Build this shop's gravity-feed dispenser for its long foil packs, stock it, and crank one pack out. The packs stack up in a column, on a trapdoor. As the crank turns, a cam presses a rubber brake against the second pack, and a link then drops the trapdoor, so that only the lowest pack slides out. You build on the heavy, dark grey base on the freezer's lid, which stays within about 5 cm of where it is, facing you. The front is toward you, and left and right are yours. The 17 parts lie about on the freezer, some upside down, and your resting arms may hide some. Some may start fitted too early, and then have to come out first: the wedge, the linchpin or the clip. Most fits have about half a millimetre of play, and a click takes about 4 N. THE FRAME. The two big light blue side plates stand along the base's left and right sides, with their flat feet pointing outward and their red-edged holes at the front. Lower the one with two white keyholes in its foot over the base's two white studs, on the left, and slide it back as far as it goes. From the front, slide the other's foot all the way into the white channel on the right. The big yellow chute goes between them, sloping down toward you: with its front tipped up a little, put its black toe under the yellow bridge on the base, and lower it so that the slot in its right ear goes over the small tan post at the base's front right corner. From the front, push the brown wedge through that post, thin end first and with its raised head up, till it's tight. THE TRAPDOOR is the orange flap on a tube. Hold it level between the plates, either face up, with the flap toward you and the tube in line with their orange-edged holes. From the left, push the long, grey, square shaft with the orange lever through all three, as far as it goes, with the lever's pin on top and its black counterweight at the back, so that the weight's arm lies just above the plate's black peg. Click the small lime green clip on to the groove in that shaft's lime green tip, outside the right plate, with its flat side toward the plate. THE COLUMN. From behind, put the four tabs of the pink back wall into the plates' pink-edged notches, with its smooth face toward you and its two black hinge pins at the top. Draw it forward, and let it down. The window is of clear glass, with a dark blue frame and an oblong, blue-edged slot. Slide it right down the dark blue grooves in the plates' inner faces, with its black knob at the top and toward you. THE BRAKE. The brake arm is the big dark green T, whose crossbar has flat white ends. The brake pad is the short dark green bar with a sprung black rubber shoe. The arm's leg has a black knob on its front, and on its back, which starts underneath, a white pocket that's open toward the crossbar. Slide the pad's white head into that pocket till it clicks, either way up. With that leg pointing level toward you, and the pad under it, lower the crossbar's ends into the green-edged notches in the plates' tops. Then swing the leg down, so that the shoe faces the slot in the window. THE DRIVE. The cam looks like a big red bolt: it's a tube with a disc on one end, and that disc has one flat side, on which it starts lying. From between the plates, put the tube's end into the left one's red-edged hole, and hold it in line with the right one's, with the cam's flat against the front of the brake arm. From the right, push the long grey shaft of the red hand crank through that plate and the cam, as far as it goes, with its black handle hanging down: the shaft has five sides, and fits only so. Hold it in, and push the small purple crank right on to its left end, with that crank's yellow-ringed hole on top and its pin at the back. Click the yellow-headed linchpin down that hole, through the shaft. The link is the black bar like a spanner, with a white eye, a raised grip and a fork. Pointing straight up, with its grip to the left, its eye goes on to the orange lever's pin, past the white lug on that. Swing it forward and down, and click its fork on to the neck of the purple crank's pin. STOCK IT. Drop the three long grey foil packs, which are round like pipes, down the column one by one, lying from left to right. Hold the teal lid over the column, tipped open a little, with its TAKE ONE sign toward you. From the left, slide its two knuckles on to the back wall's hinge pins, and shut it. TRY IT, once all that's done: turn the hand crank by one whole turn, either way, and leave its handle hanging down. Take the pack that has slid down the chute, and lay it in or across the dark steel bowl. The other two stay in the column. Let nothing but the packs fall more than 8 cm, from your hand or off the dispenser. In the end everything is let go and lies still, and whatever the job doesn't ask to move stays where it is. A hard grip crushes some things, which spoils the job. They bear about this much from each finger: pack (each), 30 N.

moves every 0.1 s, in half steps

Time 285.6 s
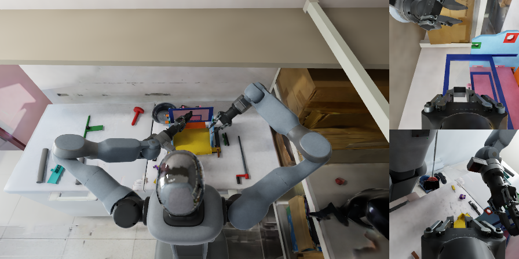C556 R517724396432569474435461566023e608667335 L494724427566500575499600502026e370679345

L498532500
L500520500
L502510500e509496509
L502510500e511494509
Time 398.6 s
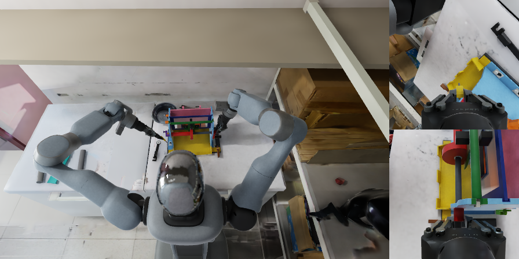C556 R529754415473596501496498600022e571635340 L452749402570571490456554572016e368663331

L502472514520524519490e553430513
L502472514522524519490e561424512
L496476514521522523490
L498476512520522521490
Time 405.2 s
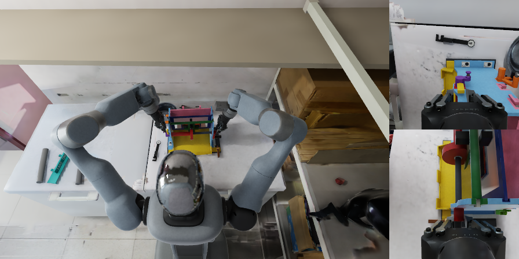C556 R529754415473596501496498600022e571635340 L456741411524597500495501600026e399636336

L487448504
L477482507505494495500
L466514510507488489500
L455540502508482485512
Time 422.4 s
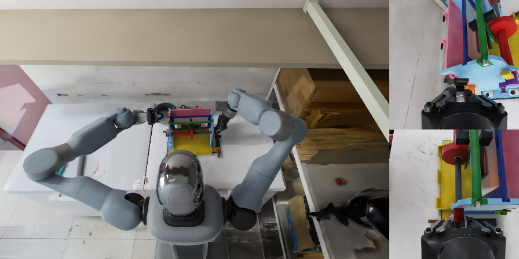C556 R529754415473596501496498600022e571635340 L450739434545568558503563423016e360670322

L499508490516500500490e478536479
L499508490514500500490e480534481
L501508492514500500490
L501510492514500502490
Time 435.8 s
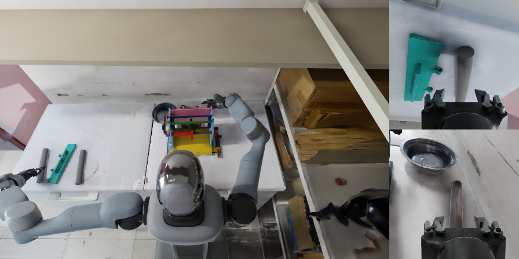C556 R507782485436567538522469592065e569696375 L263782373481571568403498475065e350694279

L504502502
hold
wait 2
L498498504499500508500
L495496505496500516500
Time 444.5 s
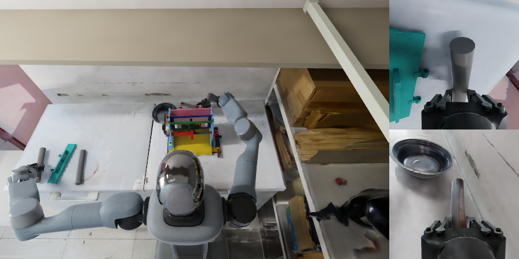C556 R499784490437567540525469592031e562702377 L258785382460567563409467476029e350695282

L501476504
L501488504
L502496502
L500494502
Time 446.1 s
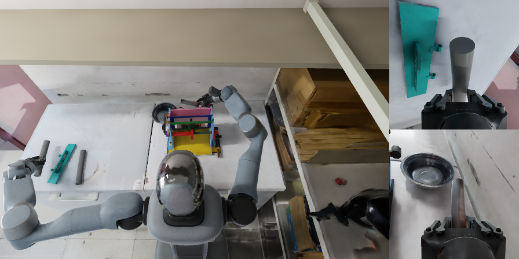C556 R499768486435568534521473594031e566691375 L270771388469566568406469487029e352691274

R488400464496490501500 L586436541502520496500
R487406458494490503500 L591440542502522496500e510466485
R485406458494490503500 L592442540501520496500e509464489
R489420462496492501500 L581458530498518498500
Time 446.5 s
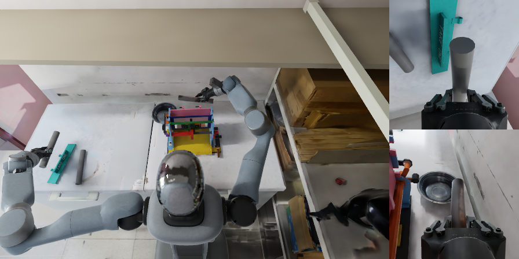C556 R498751478433569527515477596031e570681372 L285759395479566572404471498029e353686270

R488432468496494499500 L571468527500516498500
R490442466496494499500e516476486 L564472522498514498500
R488440466498494502500e518478484 L566470522498514498500
R488440464496494503500 L566470522500514498500
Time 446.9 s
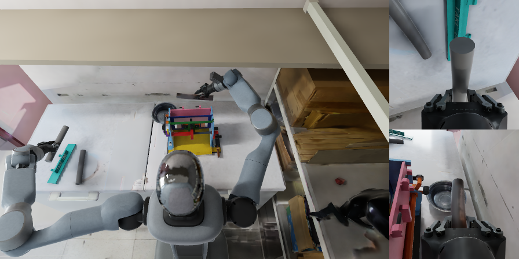C556 R496736471431569522511480597031e573673368 L300751401488567574404473509029e354684269

R489440462496492501500 L566472520500514498500e506476499
R489442462496494501500 L566472520500514498500e506474501
R491444461496494501500 L566474520498514500500
R489446456496494501500 L568476521498514500500
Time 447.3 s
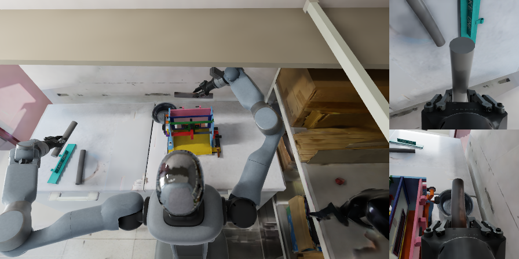C556 R494724463430570516506483598031e575667365 L313745405496567574405474519029e355680268

R488452452496494501500 L570474519500514498500
R487456446494492501500 L568476517500514498500
R487460444492492501500 L568476519498514500500e503480504
R487474440492492501500 L568476519498514500500e505476507
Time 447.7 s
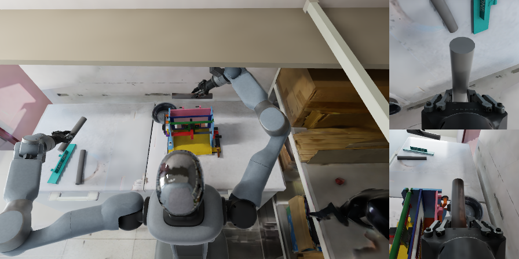C556 R492715452429570510502488599031e578662360 L327739409504567574407474528029e356678268

R488490434490492501500 L571480515498514500500
R487500430488492500500 L571484513498514500500
R489512444490494501500 L571482515500514500500
R491522457492494499500 L571482515500514500500
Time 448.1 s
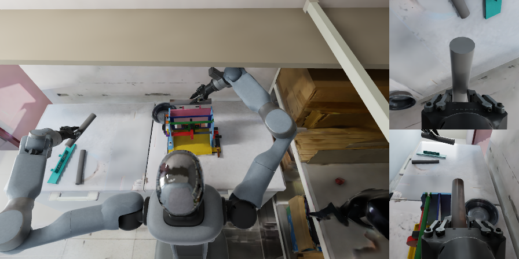C556 R490716440428570501497495600031e582660357 L340734412510567573411474536029e356677269

R495530461492494499500 L575484514500516500500e503486510
R498526471494496499500 L577486514500516500500e502482512
R500522482494498499500 L573488511498516502500
R500520486 L573486511498514502500
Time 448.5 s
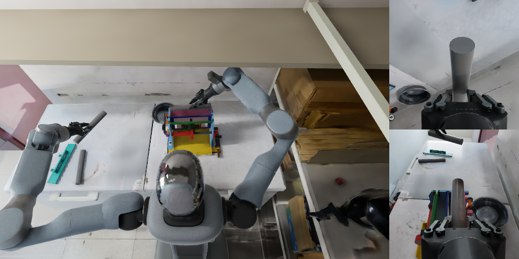C556 R490720435429570497494499600031e583660356 L355730414517568572415473546029e356675271

R499526492 L575488512500514500500
R500530498 L577490510500516500500
R500530500 L575492510500516500500e502482516
R500520500 L576490508500516500500e504476517
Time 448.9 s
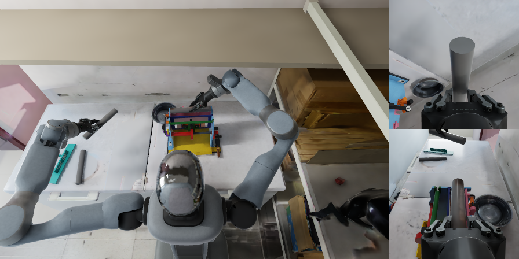C556 R489724434429570496494499600031e584662357 L370727416525567570421473554029e356674273

R500510500 L572494505500514502500
R502504500 L574494505500514502500
R502504500 L578494506500516502500
R500504500 L578494504500516502500e501484520
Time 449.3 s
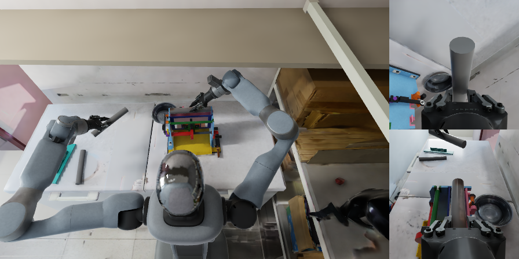C556 R490724434429570496494500600031e584662357 L385724418530568567427471562029e355674277

L576496504500516500500e505476521
L572498501500516502500
L572498501502514502500
L570496501502514502500
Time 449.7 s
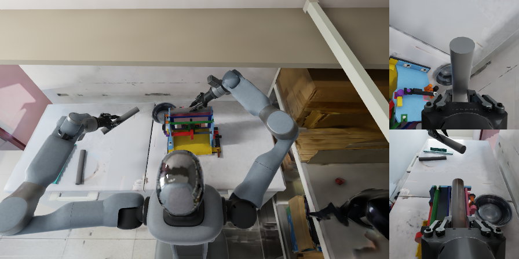C556 R490725434429570496494500600031e584662357 L399722418536567565434469569029e356671280

L549500498500510500500e506480515
L536502499500508500500e509474511
L532502500500506502500
L534500498500506500500
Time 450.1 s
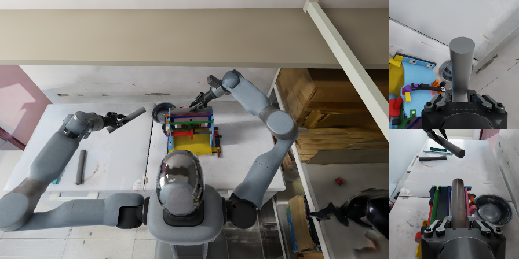C556 R490725434429570496494500600031e584662357 L407721418539567563439468572029e356668283

L528502500500506500500
L522502499e505486509
L514504500e505484505
L512502500500504500500
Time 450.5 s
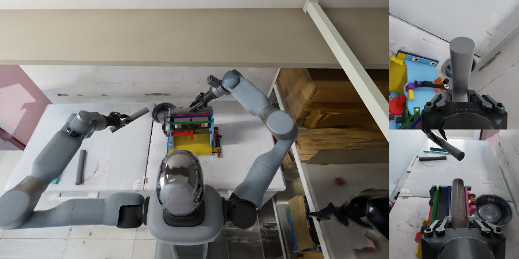C556 R490725434429570496494500600031e584662357 L411721418540567562440468573029e357666284

L514502500
L514502500
L514502500500502500500
L514502498
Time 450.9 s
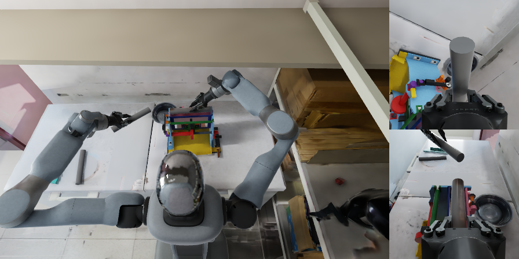C556 R490725434429570496494500600031e584662357 L413721418542567561442468575029e357666285

L510502499500502500500
L504504499
hold
Le504492501
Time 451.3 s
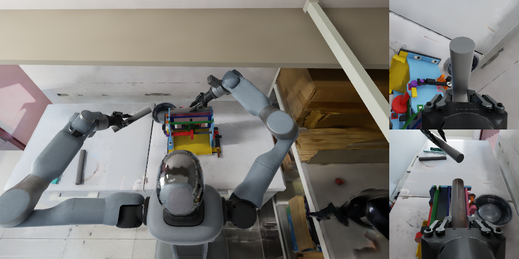C556 R490725434429570496494500600031e584662357 L414721418542567561442468575029e357666285

Le504492501
hold
L502504500
hold
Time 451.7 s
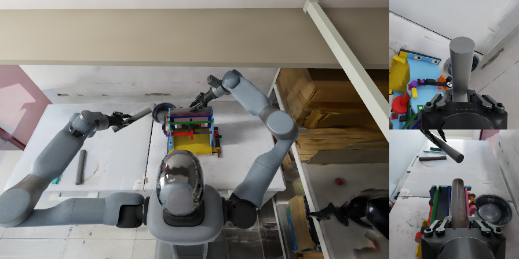C556 R490725434429570496494500600031e584662357 L414721418542567561442468575029e358665285

hold
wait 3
R500506500
R500512500
R502510498
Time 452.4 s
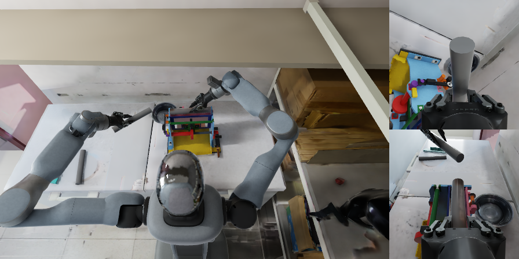C556 R489726434429570496494500600031e584662357 L414721418542567561442468575029e358665285

R502510498
R504512501
R502510500
R502504500
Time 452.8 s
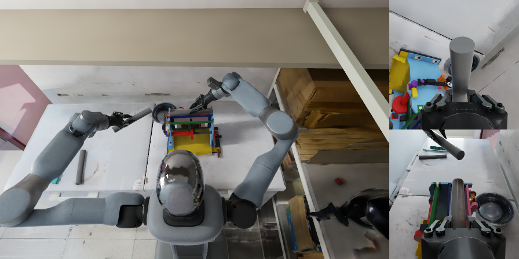C556 R490728434429570496494500600031e585663357 L414721418542567561442468575029e358665285

hold
hold
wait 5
R500500500500500500514 L524494503500508502500
R500500500500500500509 L547488508500514502500
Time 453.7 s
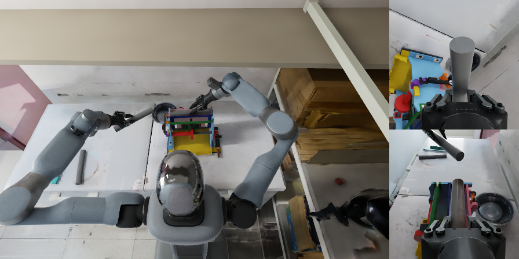C556 R490728434429570496494500600037e585663357 L418720418544567559445468577029e358664287

R504496501500500500505 L559484513502516502500
R508492501 L562484516502518500500
R510490499 L562482516500518500500
R522478501 L560486518500516502500
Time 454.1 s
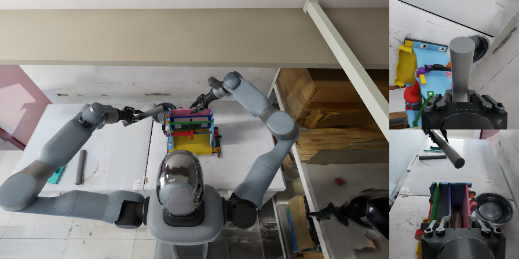C556 R491726433429570496494500600040e585663356 L432717421551567554456466583029e361658296

R534468502 L564488520500516502500
R538462505 L562492518498516502500
R536474499500504500500 L560494518498516502500
R537486493500506502500 L564496520500516502500
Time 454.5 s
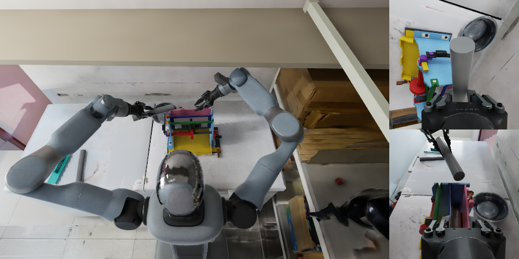C556 R499720434428570497496499600040e589661353 L446715425556568547467467588029e368650307

R536494488 L564498520500514502500
R546494484499506504500 L564500518498512500500
R557492479499510506500 L564500516498514500500
R565494480499510506500 L562500516498514500500
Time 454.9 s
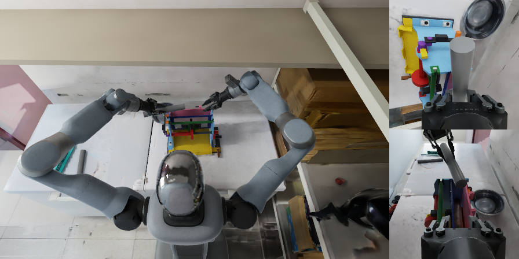C556 R509719431426567502502499600040e598662345 L460715428561569540477467592029e375645318

R561500478499510506500 L562500518500512500500
R564502476501510506500 L564504518500512500500
R562504476499510506500 L564506516500512500500
R557510477499512506500 L562508518500510500500
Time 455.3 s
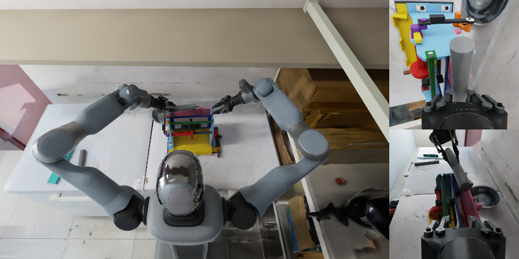C556 R523719426423563508510499600040e608666335 L475716430564569534486468593029e383643328

R559518477501512506500 L564510516498510498500
R558520475499510506500 L564512516498510498500
R554528475499512504500 L553516515500508498500
R551534476501512504500 L543516511500508498500
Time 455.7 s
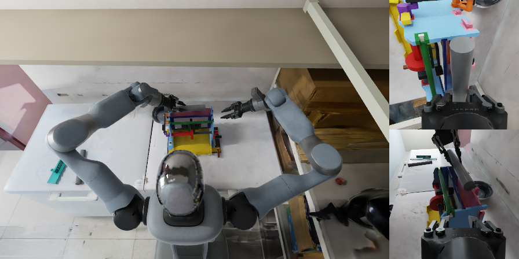C556 R535724422422560516519499598040e617673323 L487719433568568529492468594029e390643337

R548536474499510506500 L535514510498506498500
R546538474499510506500 L527510509
R545540476499512504500 L519508506500504500500
R539540477499512504500 L515508506
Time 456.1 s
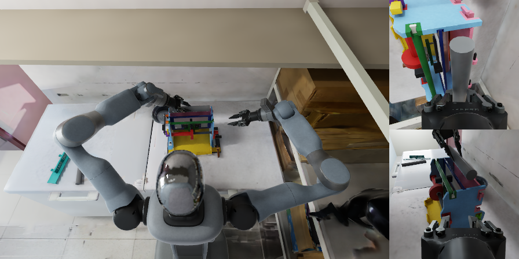C556 R545732418421558523527500596040e623681313 L493721434569568526495469595029e393644342

R522522485500506502500 L507504505
R516518486500504502500 L501506504
R518518486502506502500 L499508504
R522522487500506502500 L498512502
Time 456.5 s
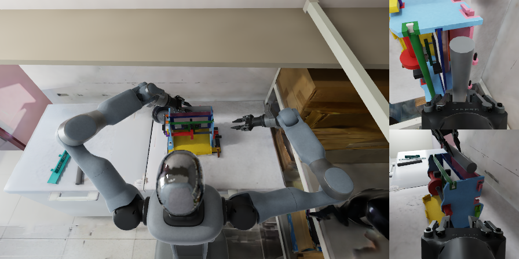C556 R550736415422556527532499595040e626686307 L494723434569567526495469595029e394644343

R514516488500504502500 L498510500
R511512491 L496510499
R509512493500504500500 L496508501
R509508493 L496508501
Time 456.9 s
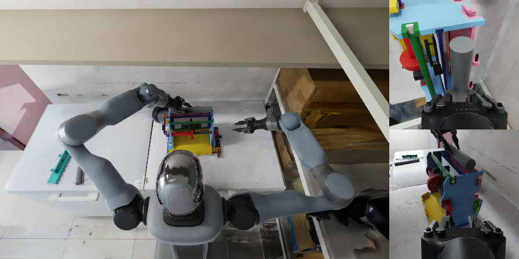C556 R553739413422556529534499594040e627690303 L495724434569567526495469595029e394645344

R507508493498502502500 L496508501
R507508495 L496508499
R509510493500502502500 L496508501
R507508495 L496506501
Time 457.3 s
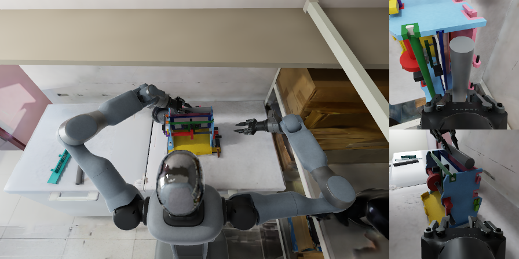C556 R554740412422555530536500593040e627691301 L495725434569567525495469595029e394645344

R502506496 L494504501
L496502501
L496502501
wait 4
L500504500
L500510500500502498500
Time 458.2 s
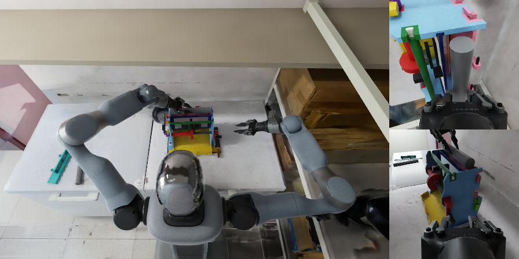C556 R554740412422555530536500593040e627692301 L494726434569567526496468595029e394645344

L500514498
L500512500
L502504500
hold
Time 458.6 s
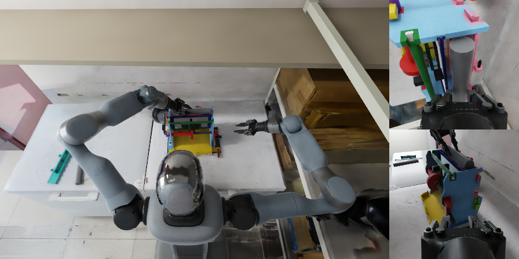C556 R554741412422555530536500593040e627692301 L494728434570567525496469595029e394646345

hold
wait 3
L500500500500500502514
L500500500500500502509
L500500500502500500505
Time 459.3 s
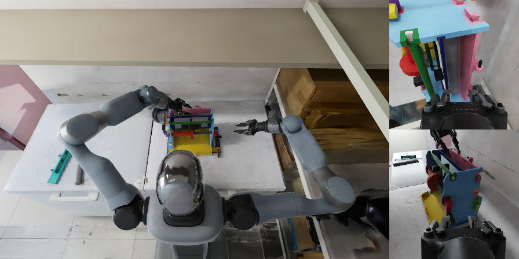C556 R554741412422555530536500593040e627692301 L494728435570567525496469595038e394646345

hold
hold
hold
L492494497
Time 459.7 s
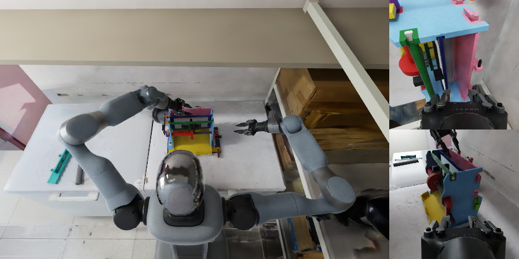C556 R554741412422555530536500593040e627692301 L494727434570567525496468595038e394646344

L488490497
L469472490
L452458484
L444460499499492494500
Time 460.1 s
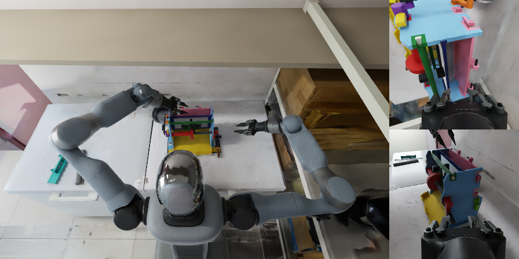C556 R554741412422555530536500593040e627692301 L488722432570567525496468595038e390645340

L448476514495488489500
L439490517494484487528
L433486522496480485528
L433488520496482485519
